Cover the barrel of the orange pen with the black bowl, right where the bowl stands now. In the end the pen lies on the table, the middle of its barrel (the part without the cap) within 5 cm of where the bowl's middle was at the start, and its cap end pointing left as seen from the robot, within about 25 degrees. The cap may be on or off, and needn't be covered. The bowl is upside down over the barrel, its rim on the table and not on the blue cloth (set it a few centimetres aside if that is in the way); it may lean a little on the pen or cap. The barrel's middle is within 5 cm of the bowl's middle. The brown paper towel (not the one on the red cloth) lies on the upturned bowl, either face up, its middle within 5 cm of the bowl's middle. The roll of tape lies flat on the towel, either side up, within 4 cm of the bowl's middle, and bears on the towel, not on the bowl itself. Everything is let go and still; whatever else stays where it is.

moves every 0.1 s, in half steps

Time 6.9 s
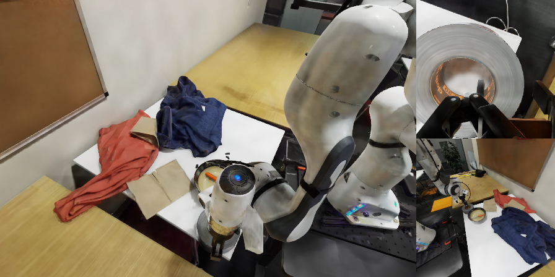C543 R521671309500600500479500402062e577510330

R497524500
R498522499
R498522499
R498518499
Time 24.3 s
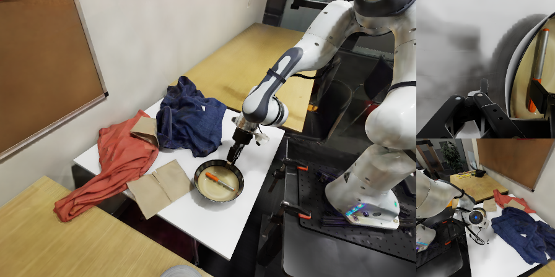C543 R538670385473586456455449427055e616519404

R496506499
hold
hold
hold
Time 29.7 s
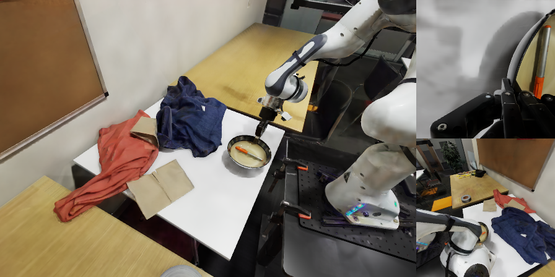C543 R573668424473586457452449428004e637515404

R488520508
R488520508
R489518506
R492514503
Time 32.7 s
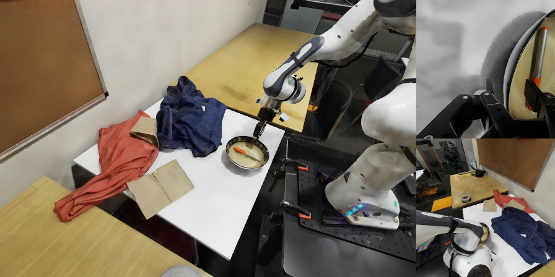C543 R572669426473586457454449427043e636516404

R508400515512502492500
R492390485523502483500
R473410442531502477500
R463432417535504472500
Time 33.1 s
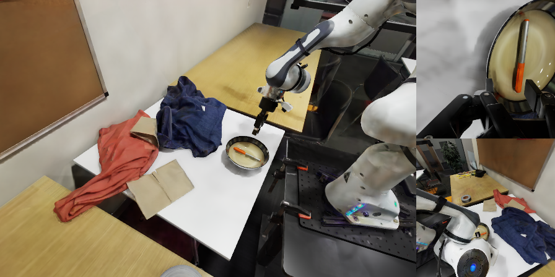C543 R569656425477591466452459423043e633505394

R472454423532504475500
R478470433532504475500
R482478450531506479500
R485484463530506481500
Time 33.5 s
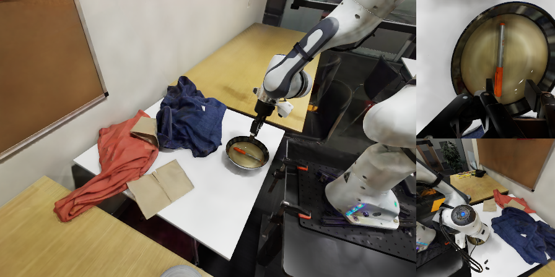C543 R564651414488597480447477418043e623496380

R491490476523504486500
R492492485519504487493
R492494491518504489493
R491496492516504490495
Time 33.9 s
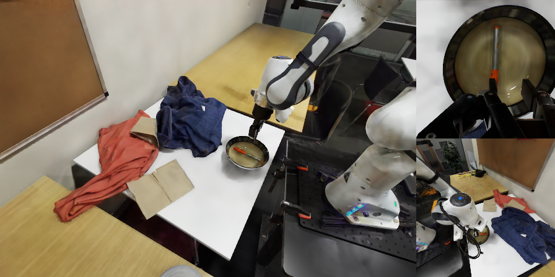C543 R562650410495599490446488417036e619493373

R489498491515504492500
R487498491514504493500
R488498492514504493500
R488498492514504493500
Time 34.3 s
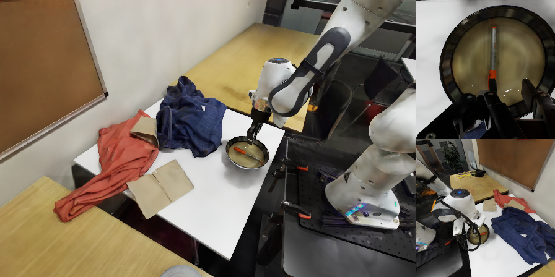C543 R561651407499600496445496417036e616493370

R490498494510502495500
R493498499507502498500
R495498503
R499498507
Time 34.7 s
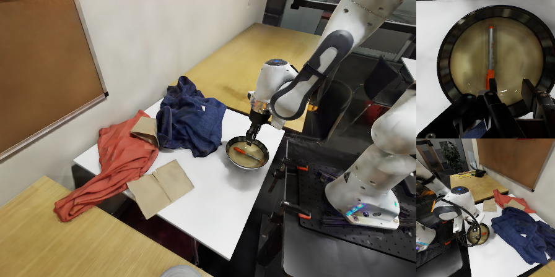C543 R560650406500600499444499417036e615492369

R499500507
R498500506
R496500505
R496500502
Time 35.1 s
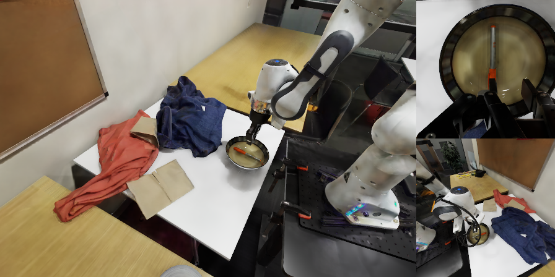C543 R560650407500600500444500417036e615492369

hold
hold
hold
hold
R506528505
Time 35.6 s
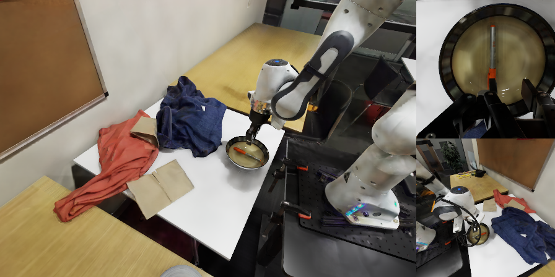C543 R560650407500600500444500417036e615493369

R513558509
R518580507
R514596502494502500500
R507596498494504500500
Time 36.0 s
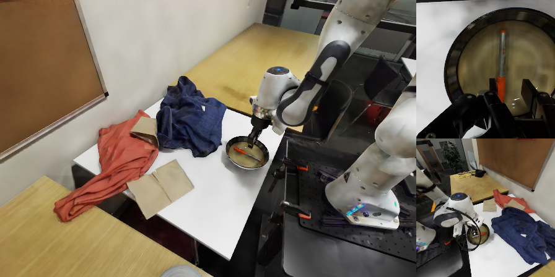C543 R564658408500600502444501417036e611496375

R499588502
R495570503
R493560505
R493552505
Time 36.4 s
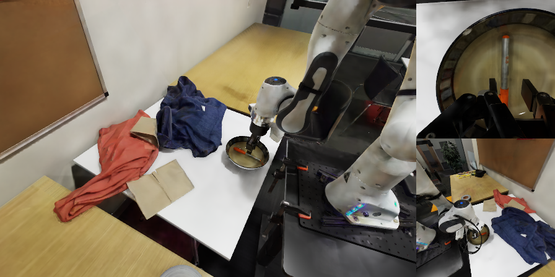C543 R564666408500600501443501418036e605502381

R493546505
R495542503
R496540502
R499540502
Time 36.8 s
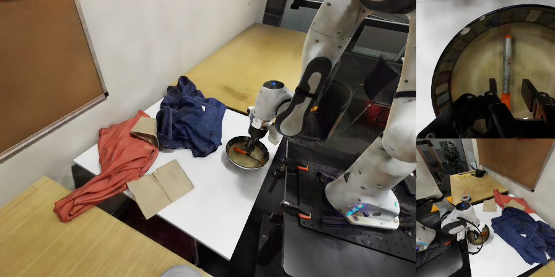C543 R564670408500600501443501418036e602505383

R499538502
R499536502
R499530502
R499526502
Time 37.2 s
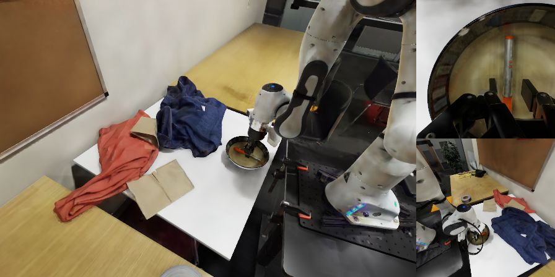C543 R564673408500600501443500418036e599507384

R499522502
R499518502
R499518502
R500516500
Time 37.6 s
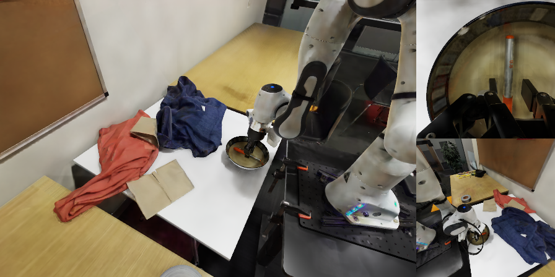C543 R563673408500600501443500418036e599507385

R500516500
R500512500
R500508500
hold
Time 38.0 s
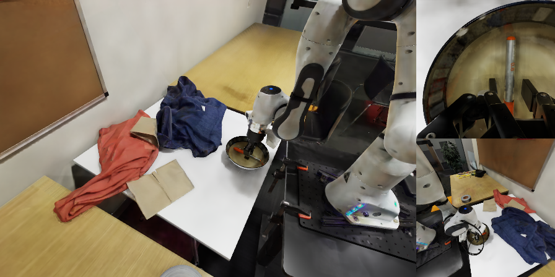C543 R563675408500600500443500418036e598509386

hold
R500496500
R500496500
R500496500
R500496500
R500496500
R500496500
R500496500
R500496500
R500496500500500500463
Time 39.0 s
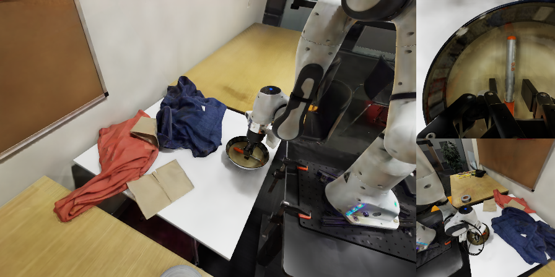C543 R563676408500600500443500418034e598509386

R500496500500500500463
R500496500500500500467
R501496498500500500478
R501496498500500500488
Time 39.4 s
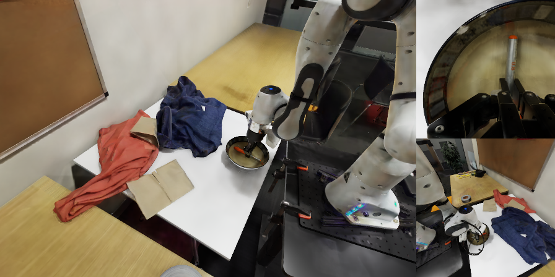C543 R563675409500600500443500418011e598509386

R503498497498500499489
R503498497498500499489
R503500497498500499489
R504500498
R504500498
R504500498
R504500498
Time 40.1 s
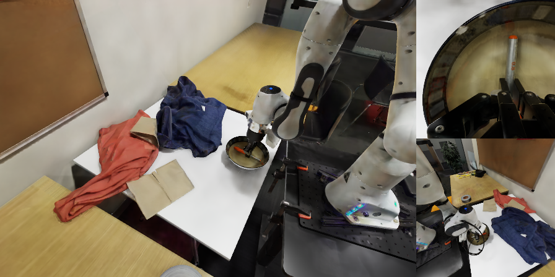C543 R563675409500600500442500418011e599508386

R503454500500484500490
R501408498500468500490
R498378499501454498490
R501366498503448500490
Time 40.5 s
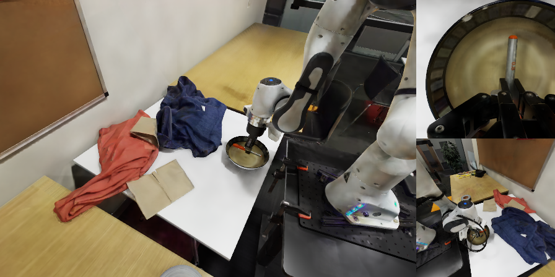C543 R561665408500600498455499411011e607502383

R496390483503448500490
R486420464503446500490
R472454447503446500490
R459476440500446500490
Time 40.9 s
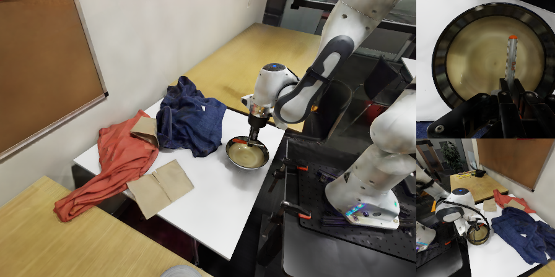C543 R559653404501600500480501402011e615494373

R452488439499446502490
R447494443497446503490
R442496444497446503490
R440496445499446504490
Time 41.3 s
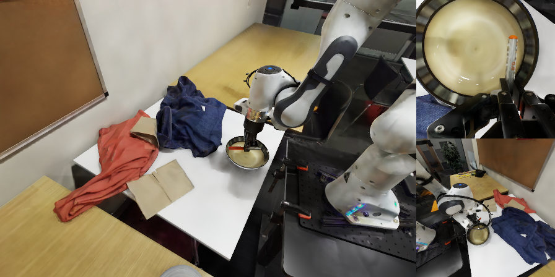C543 R553652394502600500507500400011e613493370

R437498445500444503490
R434500445500444503490
R431504445499444502490
R428508445497444503490
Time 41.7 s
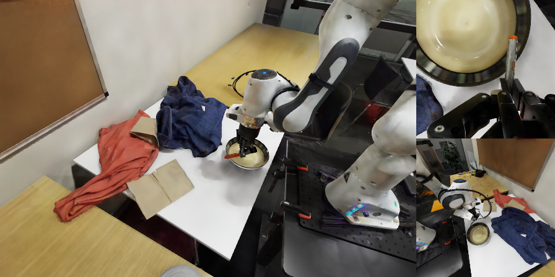C543 R547651386502600502533501406011e611493368

R425512445496444505490
R424516444495444503490
R424520441495444503490
R424522441495444503490
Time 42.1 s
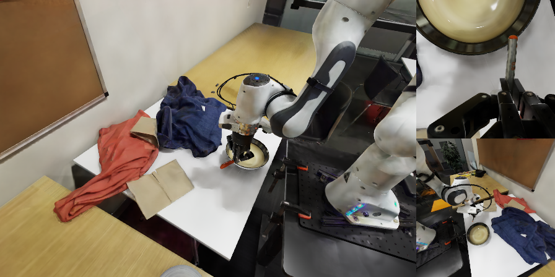C543 R540652378502600503557501418011e607495369

R425532443495444503490
R430540447493444502490
R439564455493444502490
R447584464493446502490
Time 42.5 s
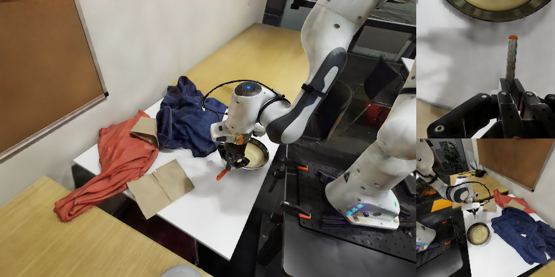C543 R534655371502600504578501437011e602499372

R459600477492452501490
R465604483490462502490
R466596487489470504490
R469584486490476505490
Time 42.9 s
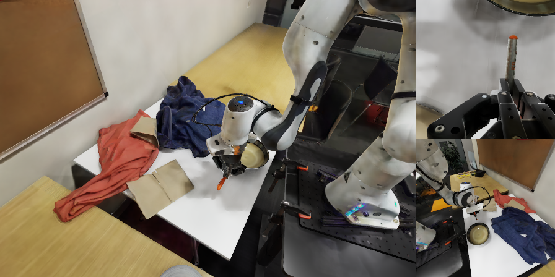C543 R533666371503600503588499452011e594507378

R469568486492480506490
R471556485492486506490
R472548486495490506490
R475544486495494506490
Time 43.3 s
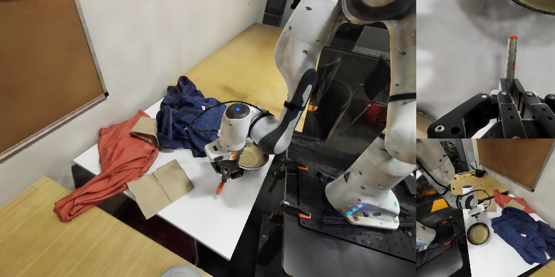C543 R532672371503600503590498457011e589511381

R478542486495494506490
R479542484495498506490
R479542484493498505490
R479540484493500505490
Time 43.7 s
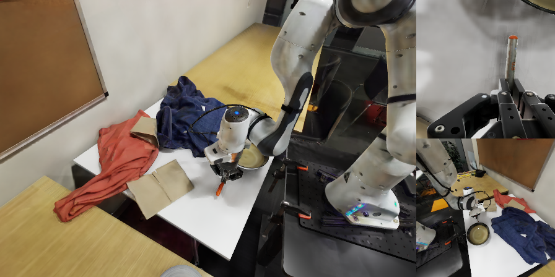C543 R532675371503600503591498459011e587514381

R479534484495500506490
R479530484495500506490
R480524483495500506490
R480522483495500506490
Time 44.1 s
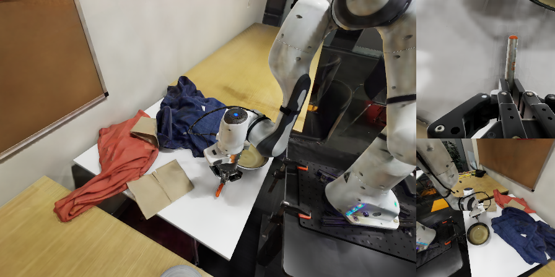C543 R531677371503600503591498459011e586515382

R482520484495500506490
R482522484495500506490
R486520485495500503490
R491516489
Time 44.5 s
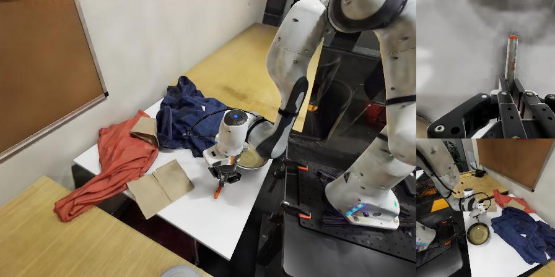C543 R530678369501600501591499459011e584517382

R494508495
hold
hold
R500496503
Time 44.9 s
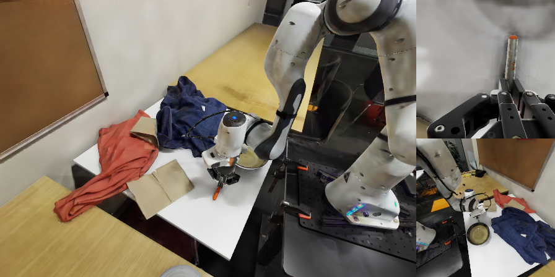C543 R529680369501600500591499459011e583518382

R502496501
R503496500
R504496501
R504496501
R504496501
R504496501
R504496501
R504496501500500500520
R504496501500500500520
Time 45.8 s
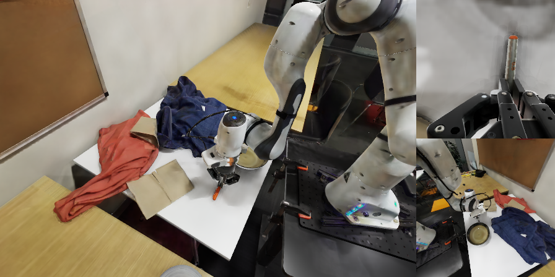C543 R529680369501600500591499459016e583518382

R504496501500500500520
R504496501500500500511
R503496500
hold
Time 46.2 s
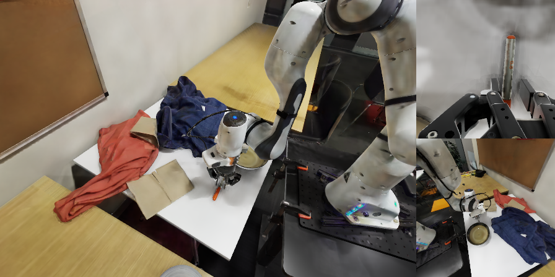C543 R529679369501600500591499459031e584518382

hold
hold
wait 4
R500454500500514500500
R500408500500528500500
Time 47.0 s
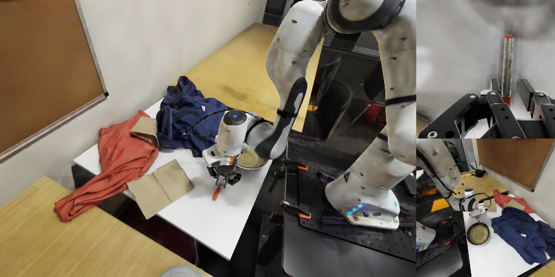C543 R529677368500600499589499455031e586515381

R503368505500538500500
R514348515503540497500
R536366532500544494500
R553394546498544493500
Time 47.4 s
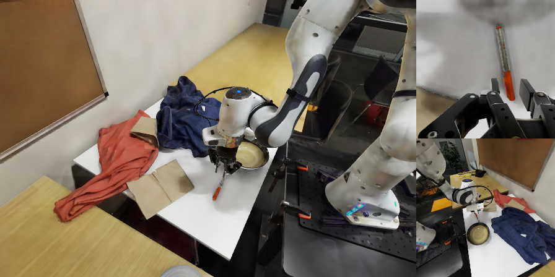C543 R527658370498600496576498435031e598503377

R566434561492546491500
R571464567487546491500
R569484570484546491506
R564492569481546494506
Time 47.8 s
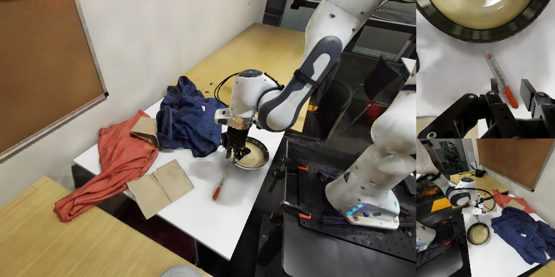C543 R538652382499599490557492418035e609497376

R541496544486530495500
R537494543486530495500
R536494544483532495500
R523492531486524495500
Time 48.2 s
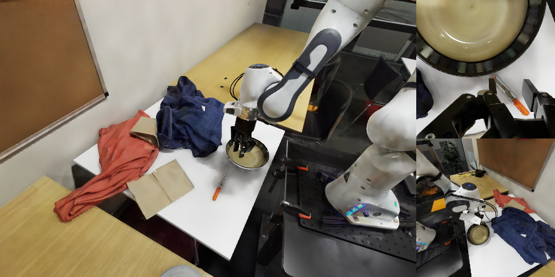C543 R545652390498598483540485410037e615497379

R528494541484528497500
R530494548483534495500
R519494536484526497500
R521494545481528497506
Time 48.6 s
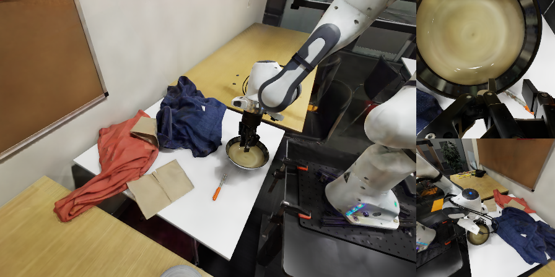C543 R553652398496597478524479405038e619497381

R523492552480532499506
R510494538482524500500
R515494547482528500500
R519496551477534499500
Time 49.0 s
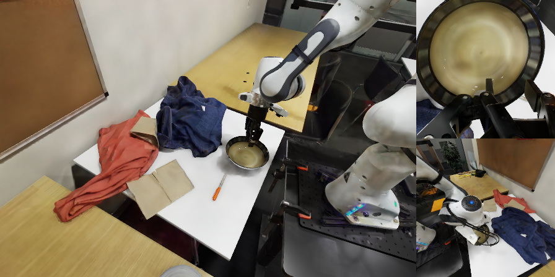C543 R559651405493596473508473404044e623497383

R508498539482526500500
R515498550479530500500
R519500557476534500500
R512500545480528501500
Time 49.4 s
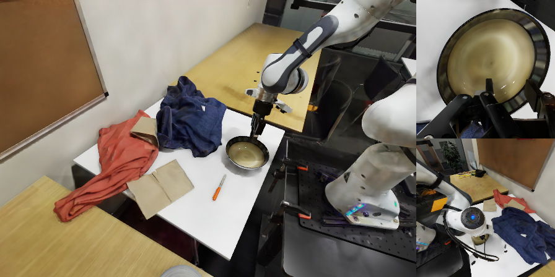C543 R564651413489594468492467406044e627498385

R516500554479532500506
R519500557477536502506
R510498543480528501505
R512498547479530500500
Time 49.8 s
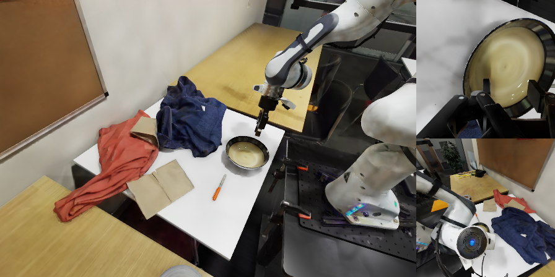C543 R570651421483592464477461411050e631500388

R512498545479530500500
R510498546479530500500
R502500534483522501500
R499500528484518500500
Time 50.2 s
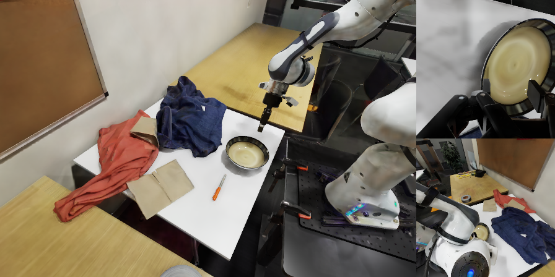C543 R574651427478590461466456417050e634502390

R496500523484518500500
R496500523484516500500
R496498523486516501500
R497500521487514499500
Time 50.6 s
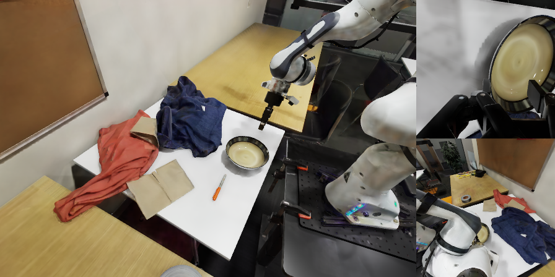C543 R576651430476588460460453421050e636503392

R496500520487512499500
R495500517487512499500
R494500519486512501500
R491500513487510499500
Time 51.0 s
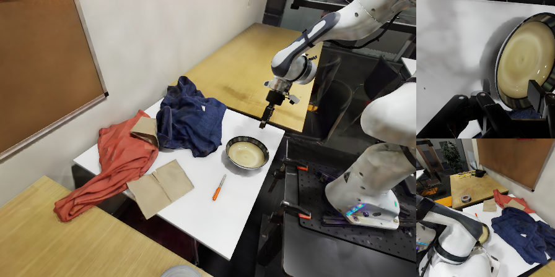C543 R578651432474588460456452424050e637504393

R489500509489506501500
R486500504492504501500
R485500502492502501500
R486500501492502501500
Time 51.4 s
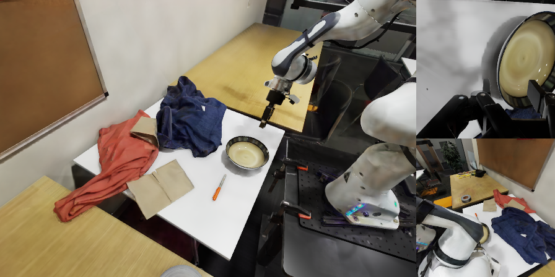C543 R578651433473587459455451425050e637504393

R486500501492502501500
R487500502492502501500
R489500504
R493502502
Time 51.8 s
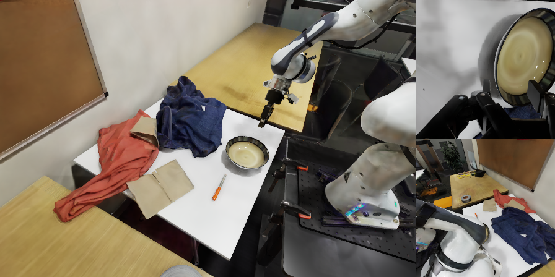C543 R577651433472586456454448428050e637505395

R496502502
hold
hold
R504498498
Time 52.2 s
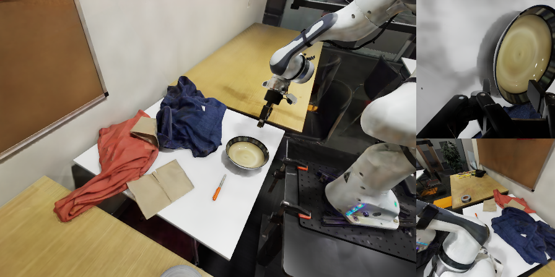C543 R576651433472585456454447428050e637506396

R506498500
R506498500
R506498500
R506498500
R504498498
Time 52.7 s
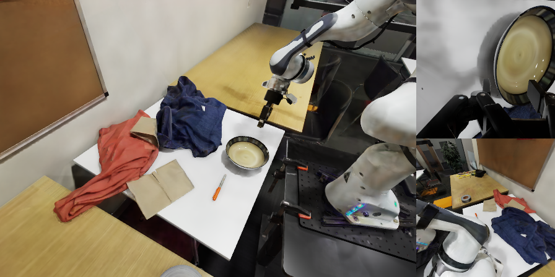C543 R576651433472585456454448428050e637506396

R504498498
R498526490
R493552481
R490564478
R483576474
R481574476
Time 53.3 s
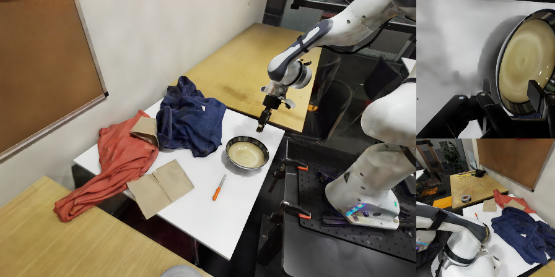C543 R575658430474585455454448428050e636509399

R482568481
R485554487
R488546489
R488540492
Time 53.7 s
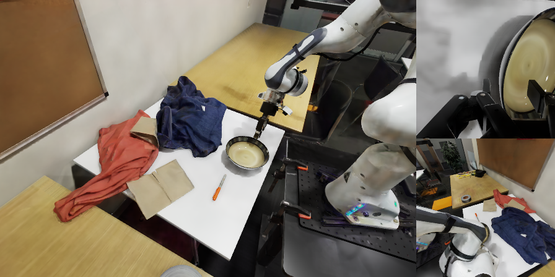C543 R574664427473585454455447428050e636513402

R490536494
R490534494
R491532492
R491532492
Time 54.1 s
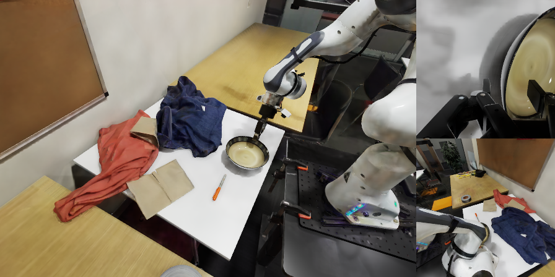C543 R573667426473585454455447428050e635515404

R491532492
R492528493
R494524495
R496520499
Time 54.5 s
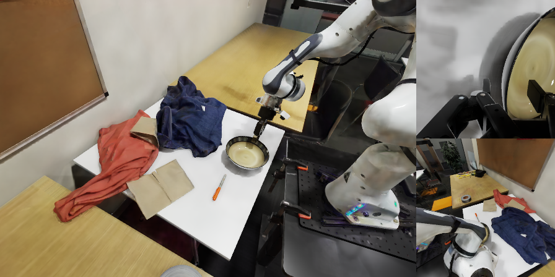C543 R572668425473585454455447428050e635516405

R497516500
R497516500
R497516500
R497514497
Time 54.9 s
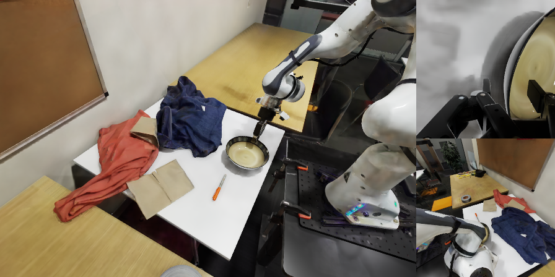C543 R572670425473585455454448428050e635516405

R498510496
R500504497
hold
hold
